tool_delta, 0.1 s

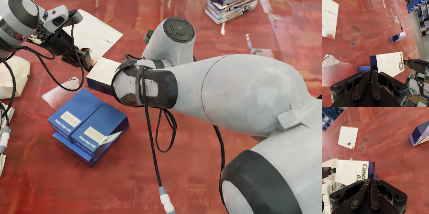R -58 771 617, -27 92 30, 88 36 -30, 0. L -221 772 689, 57 82 -6, 73 -54 -42, 0. Camera 953, 0 82 58, 100 0 0

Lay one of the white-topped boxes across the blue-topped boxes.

R465455488503507510500 L470524495492494512499
